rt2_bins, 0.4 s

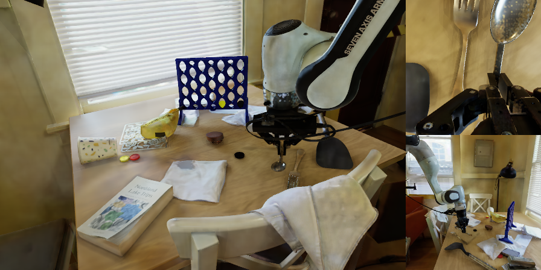R 474 140 47, 6 -23 -97, 88 48 -6, 11. Camera 161 717 451, 65 -59 -48, -70 -71 -7

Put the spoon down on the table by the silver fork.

0 128 128 116 127 128 128 255
